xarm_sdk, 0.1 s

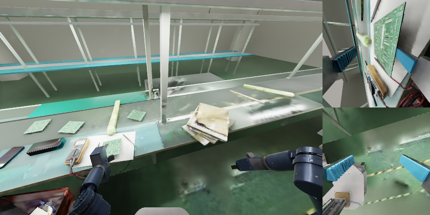R 385 -423 100, 31 1 -95, 1 -100 -1, 92. L 490 334 73, 84 23 -49, -47 -13 -87, 74. Base. Camera 149 1 675, 80 0 -61, 0 -100 0
right.set_servo_cartesian([385.4, -423.3, 99.9, -179.5, -17.9, 0.7])
right.set_gripper_position(847)
left.set_servo_cartesian([490.4, 333.9, 73.4, -119.0, -0.3, -74.5])
left.set_gripper_position(684)
base.move(0.0, 0.0, 0.0)

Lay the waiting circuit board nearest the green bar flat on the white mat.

right.set_servo_cartesian([385.4, -423.3, 100.0, -179.6, -17.8, 0.7])
left.set_servo_cartesian([491.4, 335.3, 67.1, -119.2, -0.3, -74.6])
left.set_gripper_position(850)
